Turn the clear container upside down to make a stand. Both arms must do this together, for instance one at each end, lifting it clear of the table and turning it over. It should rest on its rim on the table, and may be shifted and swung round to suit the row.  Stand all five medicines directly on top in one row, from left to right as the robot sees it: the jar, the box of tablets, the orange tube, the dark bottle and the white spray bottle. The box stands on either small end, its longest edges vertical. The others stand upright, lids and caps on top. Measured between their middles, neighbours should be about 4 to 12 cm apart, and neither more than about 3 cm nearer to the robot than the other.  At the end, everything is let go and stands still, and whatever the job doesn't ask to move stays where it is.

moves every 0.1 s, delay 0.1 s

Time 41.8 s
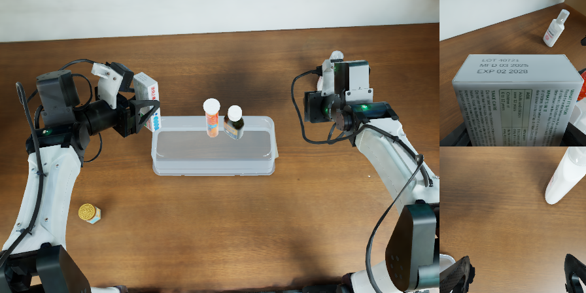C569 R563700354497581559600497509067 L465672338572542556568472433050

R524495542506520499500 L536501481519518493500
R523493538506520499500 L530502481517516493500
R519490530506516499500 L521500485512513494500
R517489526507515500500 L516503488509512495500
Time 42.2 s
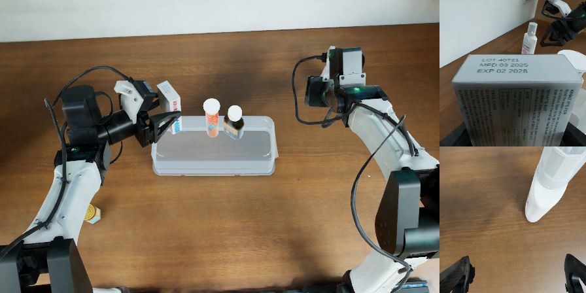C569 R568704364507581558600496493067 L476674335583525550555487417050

R515489524506514500500 L513506491509511495500
R514490524506513499500 L513507491509511496500
R512488520506511499500 L510505492505509496500
R510488516505510499500 L508503494502506498500
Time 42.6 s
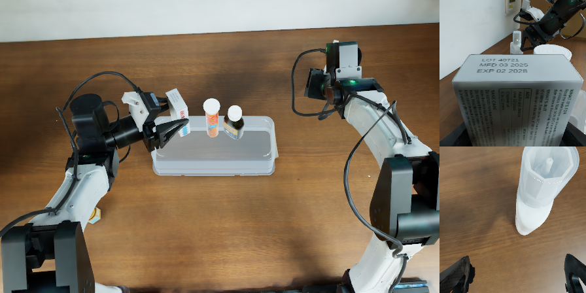C569 R571706368514580558598496482067 L480677333588516544545495411050

R508488515505509499500 L506502495501504498500
R507489515505509499500 L505504496501503499500
R507491514505509499500 L504505497
R507491514505510499500 L504506498
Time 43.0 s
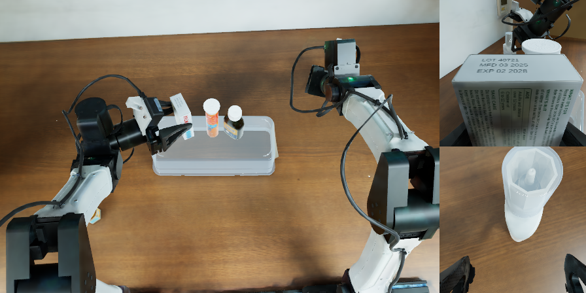C569 R573707370519580557597496475067 L482679332590514541542496409050

R506489513505508499500 L503502499
R504486512505506499500
R502485510504503499500 L501498500
R501485510504502499500 L501497500
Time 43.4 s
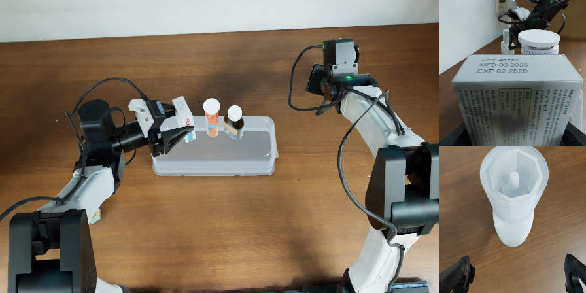C569 R575708371522580556595495469067 L482681332590515540541496409050

R501486510504502499500 L501497500
R500486510504502499500 L501497500
R500489507504501499500 L500497500
R500494504 L500497500
